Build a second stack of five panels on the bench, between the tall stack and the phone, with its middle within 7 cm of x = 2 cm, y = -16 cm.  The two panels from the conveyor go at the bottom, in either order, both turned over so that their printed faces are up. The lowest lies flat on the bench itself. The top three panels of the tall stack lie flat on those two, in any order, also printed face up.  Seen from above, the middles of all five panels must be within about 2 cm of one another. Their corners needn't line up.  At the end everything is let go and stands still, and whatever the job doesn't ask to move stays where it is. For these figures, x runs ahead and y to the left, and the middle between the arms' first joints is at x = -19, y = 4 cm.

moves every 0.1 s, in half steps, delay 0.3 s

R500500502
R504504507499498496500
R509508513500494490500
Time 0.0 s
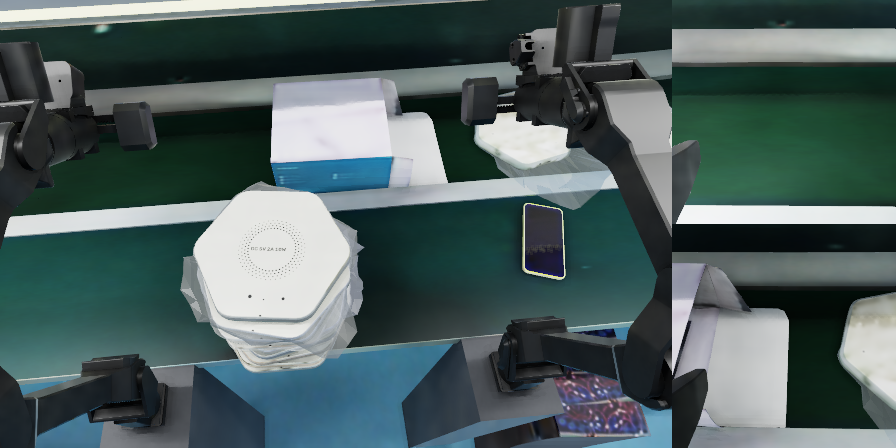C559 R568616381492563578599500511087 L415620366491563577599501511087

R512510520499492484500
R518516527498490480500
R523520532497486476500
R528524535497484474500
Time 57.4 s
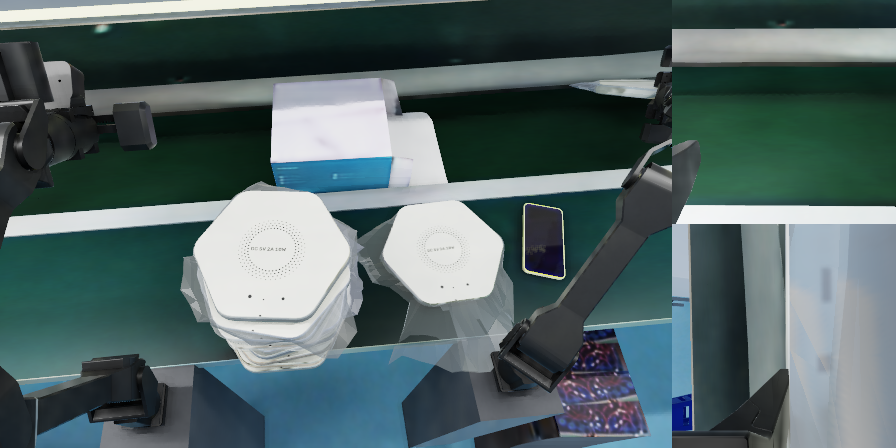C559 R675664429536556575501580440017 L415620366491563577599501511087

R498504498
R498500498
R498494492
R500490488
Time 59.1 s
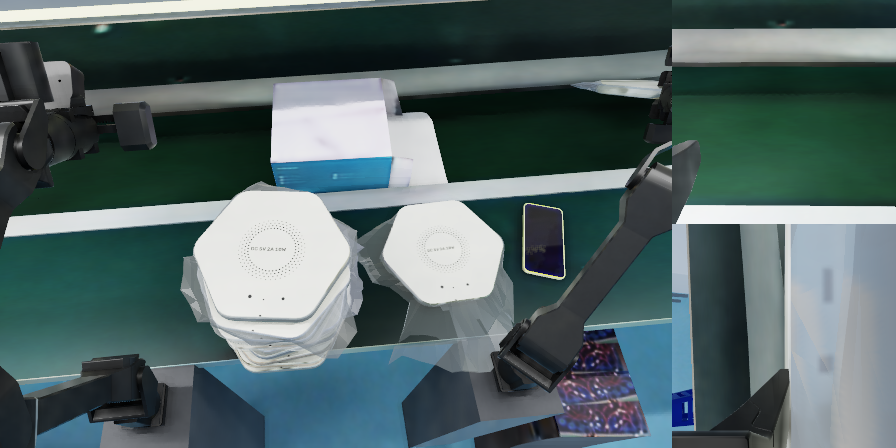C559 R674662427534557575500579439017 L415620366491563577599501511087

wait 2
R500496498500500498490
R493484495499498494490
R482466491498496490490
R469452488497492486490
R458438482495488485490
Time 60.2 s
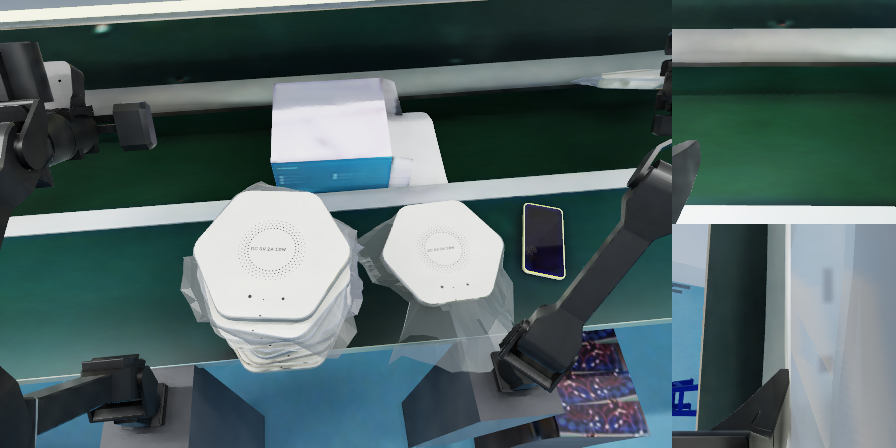C559 R668650424535555576512577438017 L415620366491563577599501511087

R421418441490482469490
R415422432489480467490
R413426422491480465490
R412436416491480465490
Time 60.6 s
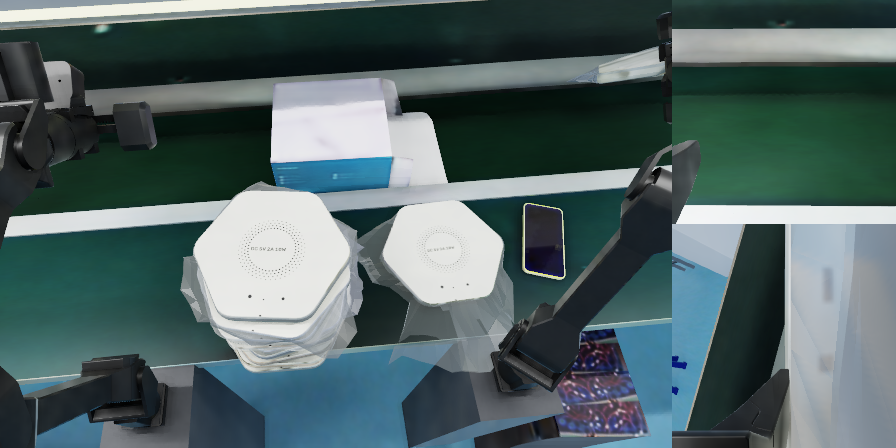C559 R655632415536552577534570437017 L415620366491563577599501511087

R415450411489480466490
R416460407491480465490
R419472404491480465490
R424480405491482465490
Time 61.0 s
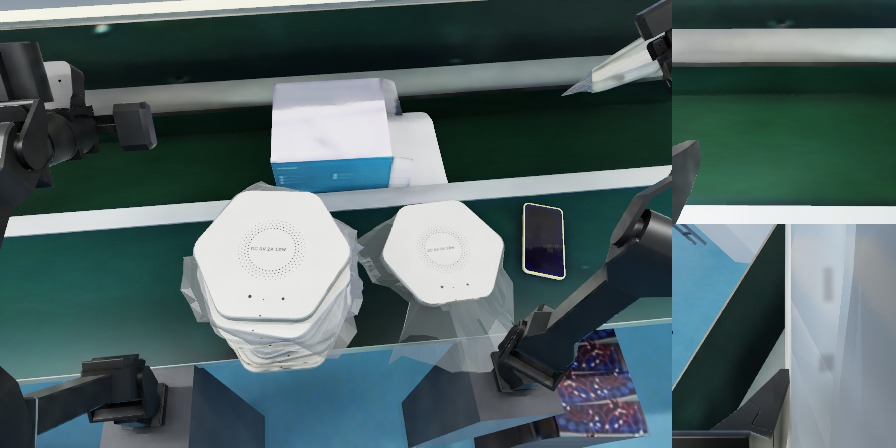C559 R638616400536549580559555440017 L415620366491563577599501511087

R428492408491482465490
R435504413491484467490
R443510420492486469490
R452516426492486471490
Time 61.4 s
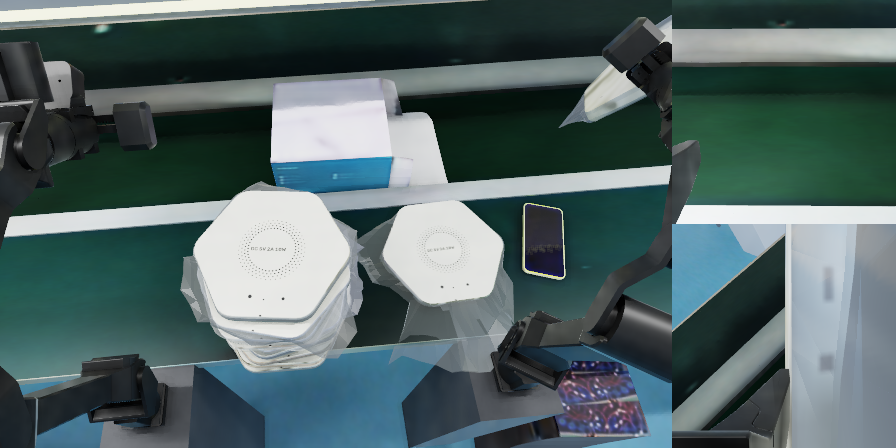C559 R622609382535544582578535448017 L415620366491563577599501511087

R460520435493488475490
R466522444495490476490
R470522455496490480490
R479520466497492484490
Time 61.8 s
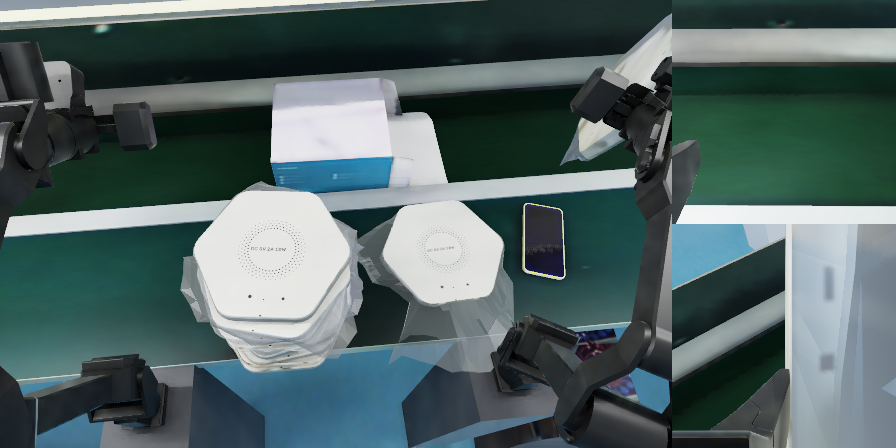C559 R611610366536541584589514456017 L415620366491563577599501511087

R485514475498494488490
R491510486497498495490
R499506494
hold
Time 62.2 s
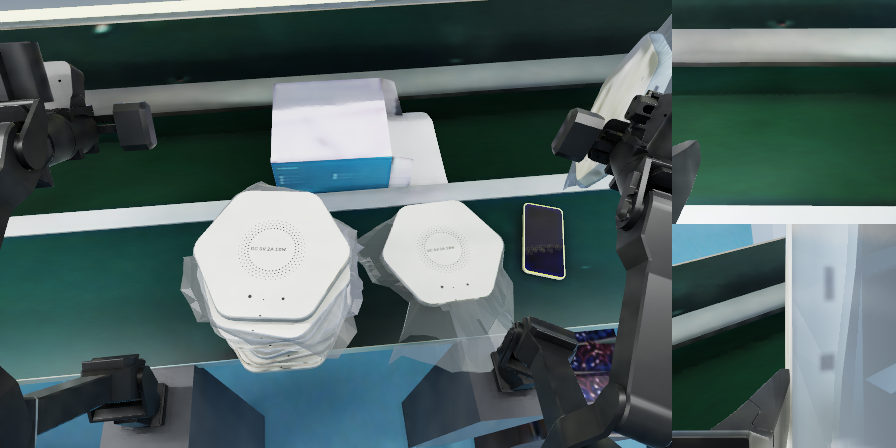C559 R605613358535538585592502462017 L415620366491563577599501511087

hold
hold
hold
R498502500500498498490
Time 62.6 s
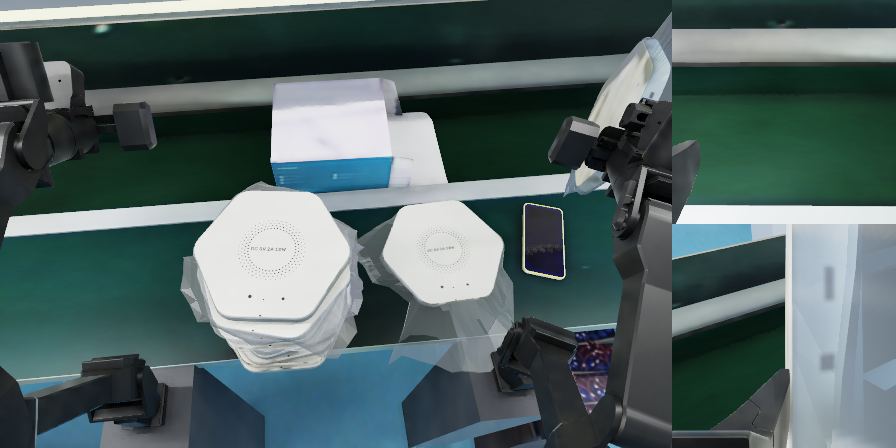C559 R605614356535539585592499462016 L415620366491563577599501511087

R492506500497492495490
R479512498491486487490
R471520496488478482490
R462526493485472476490
R457530490482466471490
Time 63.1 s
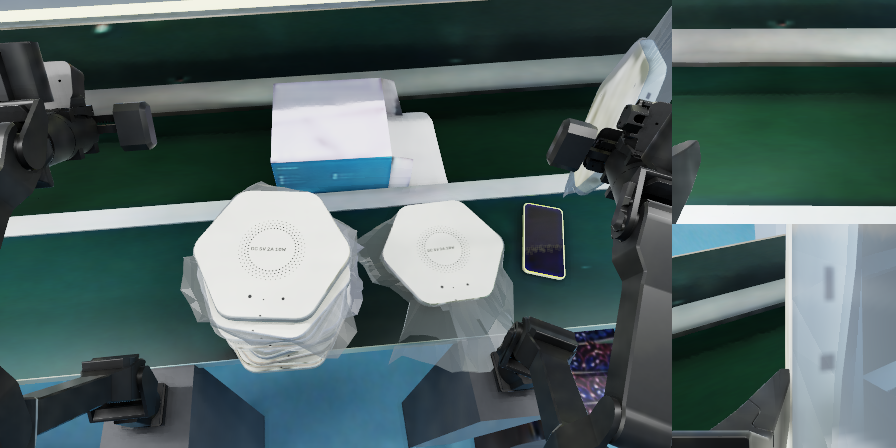C559 R604614356534539585593498463016 L415620366491563577599501511087

R449534488481460467490
R446536484483456465490
R441538481482450463490
R440542477484448460490
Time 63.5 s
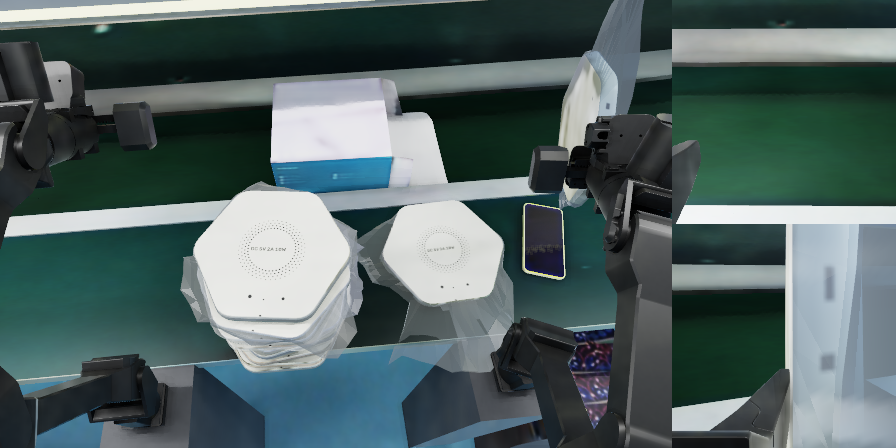C559 R595619355522544587597478486016 L415620366491563577599501511087

R440544473485446458490
R441544471488444460490
R443540469492442459490
R444542466494444460490
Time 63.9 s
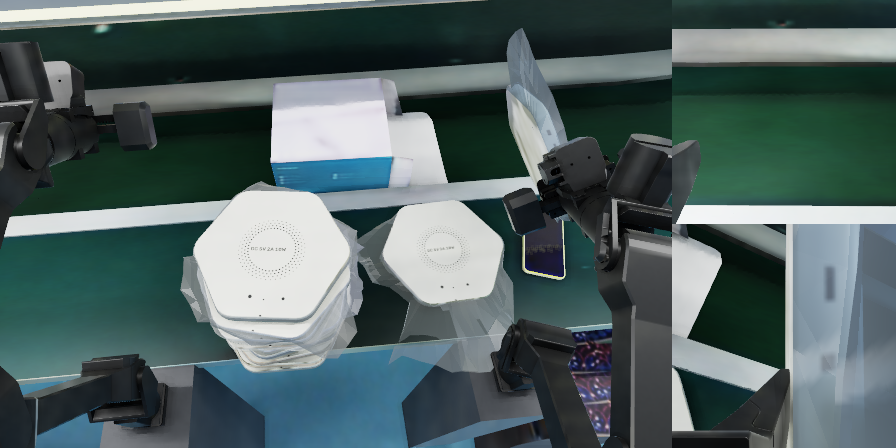C559 R583626352504550586586454523016 L415620366491563577599501511087

R448540466497446464490
R452536467498448468490
R459532468500450469490
R463530469501456473490
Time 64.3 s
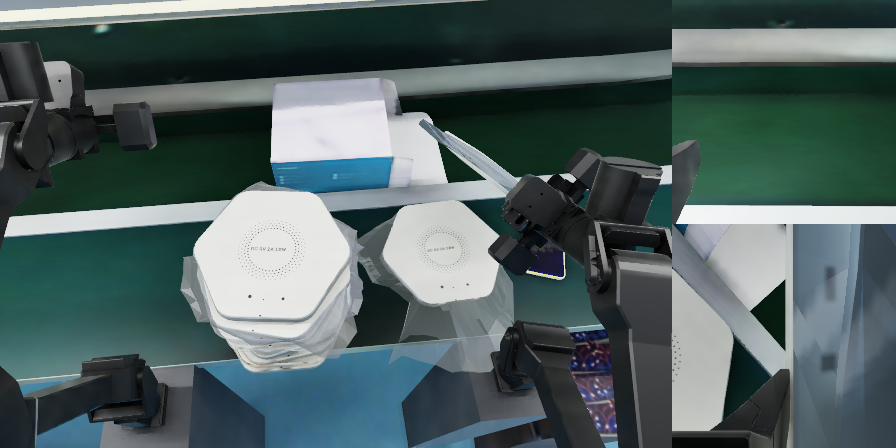C559 R571634346485557581555437555016 L415620366491563577599501511087

R470524471502462479490
R477520476503468483490
R484516483502478487490
R490510490500486492490
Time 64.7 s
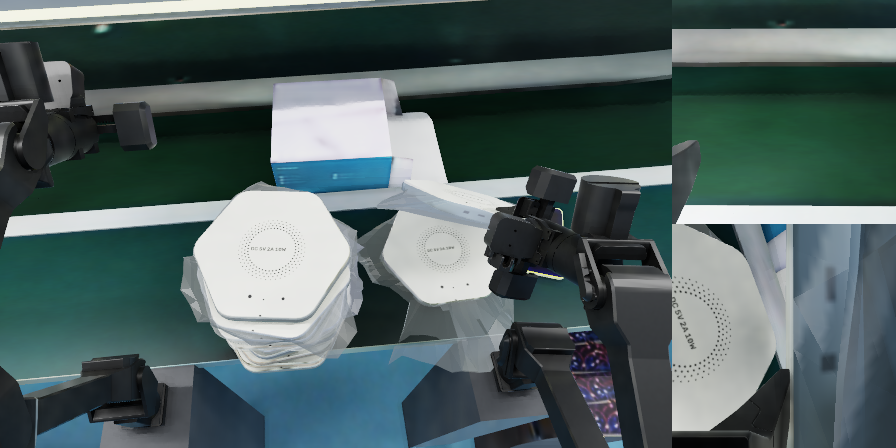C559 R563640340472561574524430567016 L415620366491563577599501511087

R495504495
hold
hold
hold
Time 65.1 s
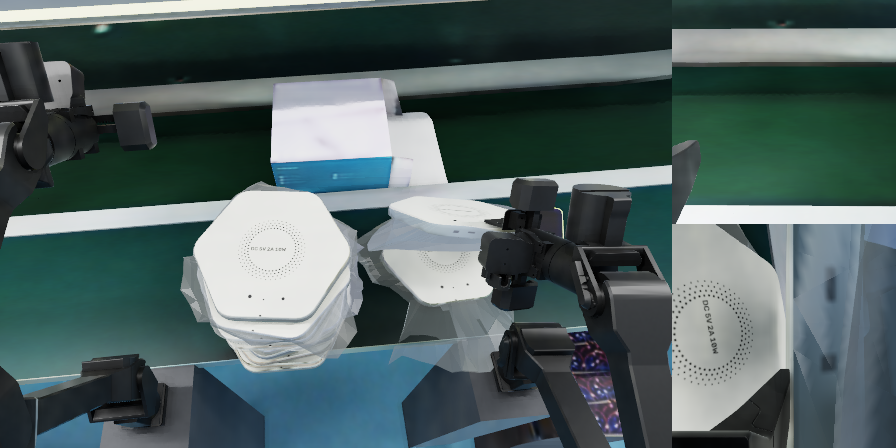C559 R559643337465563569506428569016 L415620366491563577599501511087

hold
R500510500 L511500494500504500500
R500520502 L520502488498508500500
R500524502 L523504483498510500500
R498522502 L525502483498510500500
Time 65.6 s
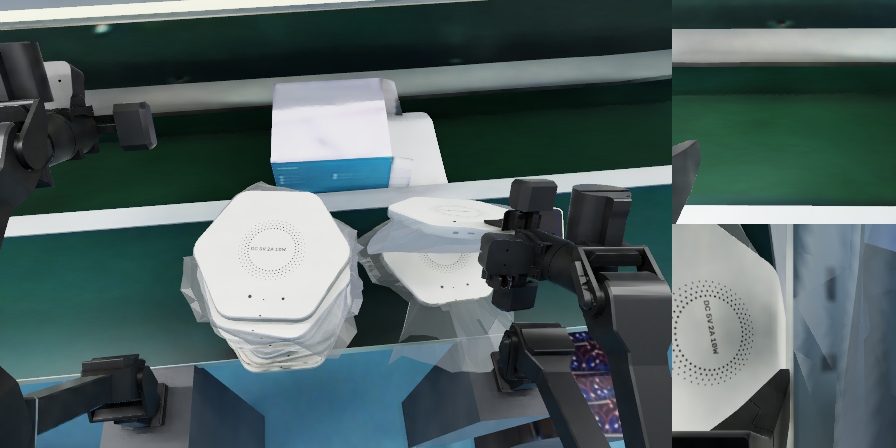C559 R558643336464563569506427569016 L416620366491563577599501511087

R498518500 L525502485498508500500
R500514500 L525502483498510500500
R500510500 L521502483498508500500
R500510500 L523502483498508500500
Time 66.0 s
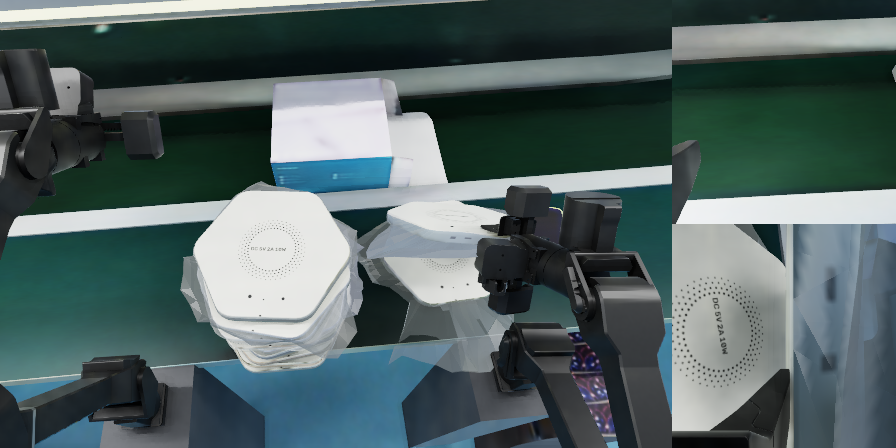C559 R558648337464563569505428569016 L420620363496564577600501505087

R500506500 L523502483498510500500
L523504481498510500500
R500500500502500500523 L523502481498510500500
R500500500502500500523 L523502481498510500500
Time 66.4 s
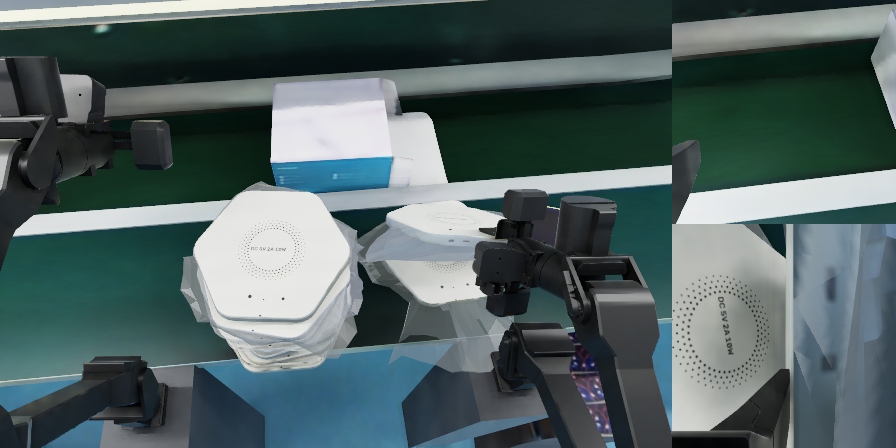C559 R558650337465563569506428569016 L425621360500565576600501498087

R490502502503494493540 L521504482498510500500
R480508502503486485535 L519504482498510500500
R476510503502484481528 L520504480498510500500
R478510500502484481507 L520504480498510500500
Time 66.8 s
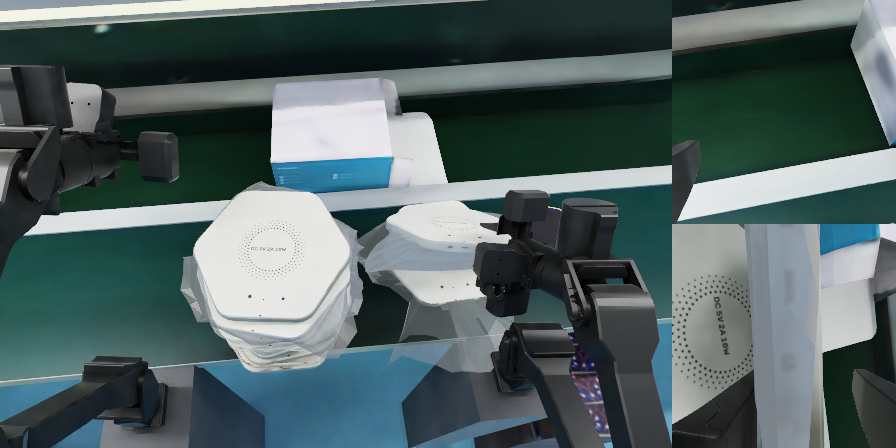C559 R558649336464561570505426567044 L429621356505566575600501492087

R478510500504484481505 L520504480498508500500
R478510500504484481505 L518504480498508500500
R478510500504484481506 L516504480498510500500
R478512502504484479500 L518504480496510501500
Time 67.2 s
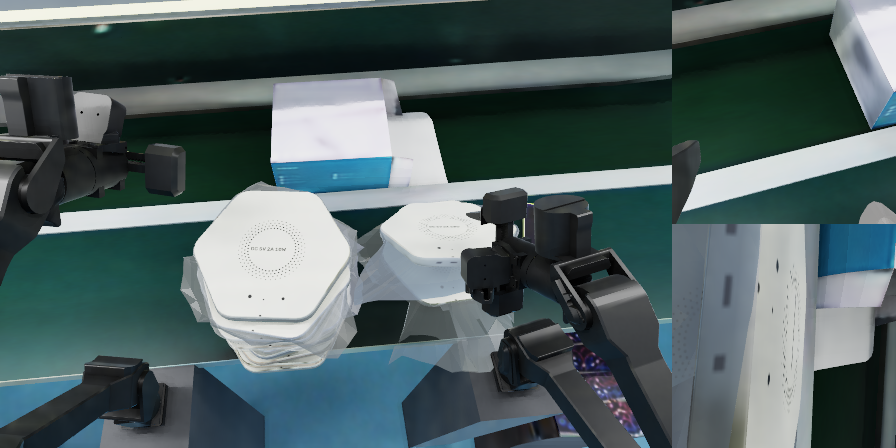C559 R554650337464564568490425565077 L433622352510567574599501486087

R487518495504490487500 L518504478498510500500
R496524489505496497500 L518504478498510500500
R500518492 L509504486
R500516492 L510504488498506500500
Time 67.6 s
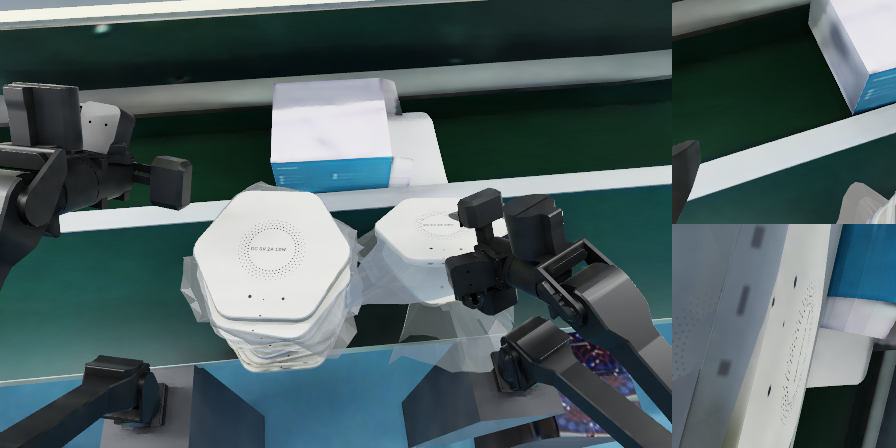C559 R548653336465567565471426560086 L437622348515568572598501478087

R500520488504500501500 L511504484498506500500
R500518490 L511504485
R500518490502502502500 L509502486500506500500
R500520488505502503500 L511504484498508500500
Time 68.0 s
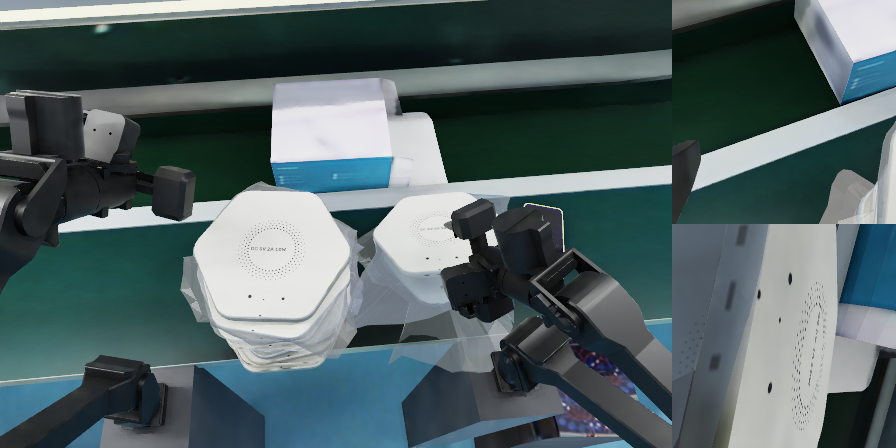C559 R548657334464566566469425559086 L439623345518569570596501474087

R500520490 L508502488500506500500
R502518491 L511504485498506500500
R502522491 L513504481498508500500
R502528491 L514504477498510500500
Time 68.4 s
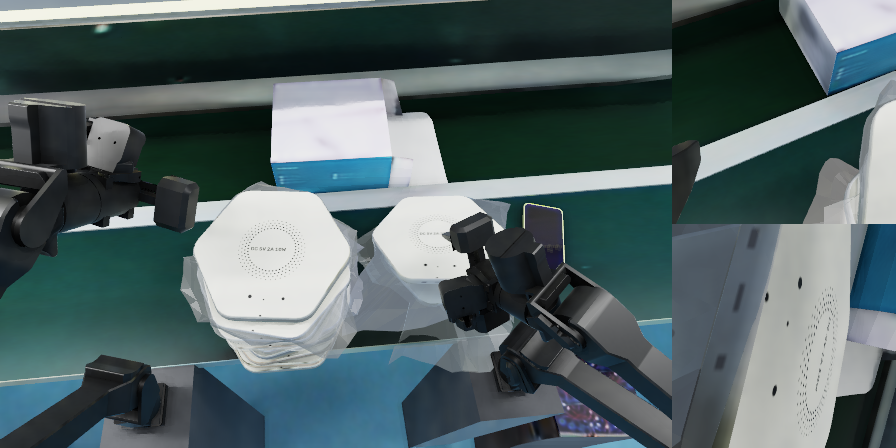C559 R547661332464564567470423557086 L441623342521569569595501470087

R500526492498500498500 L512506477498508500500
R500524492 L514506477498510500500
R500524492 L512504477498510500500
R501524494496502499500 L512506477498510500500
